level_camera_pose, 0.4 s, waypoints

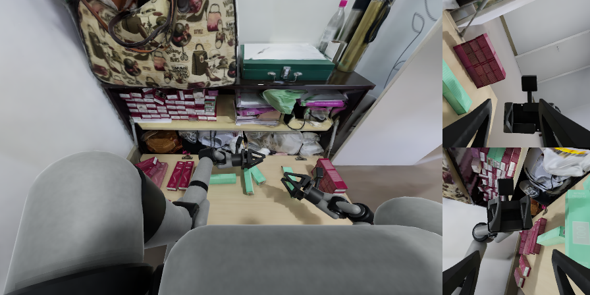R 260 535 347, -75 -3 66, 17 95 25, 69. L 178 524 440, 100 -4 5, -2 -94 -35, 46. Base. Camera 718, 0 72 70, 100 0 0
R565634337425497566517595525069 L545631360600496505498406465046 B500500500

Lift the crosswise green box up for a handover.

R565634337425497566517595525070 L531636361595529489517422440048
